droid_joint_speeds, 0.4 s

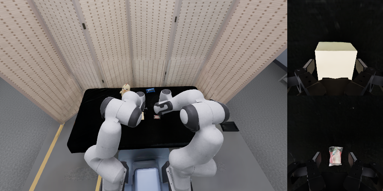R joints -12 13 22 -139 -11 151 67, 480 -159 91, 0 -1 -100, -100 6 0, 58. L joints -33 29 11 -126 -11 154 -62, 513 52 25, 0 1 -100, 6 -100 -1, 85. Camera -120 33 1109, 63 -1 -78, -1 -100 1

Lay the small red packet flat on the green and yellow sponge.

[0.00, 0.00, 0.00, 0.00, 0.00, 0.00, 0.00, 0.32, 0.02, -0.30, 0.07, -0.12, 0.12, -0.18, 0.21, 0.00]
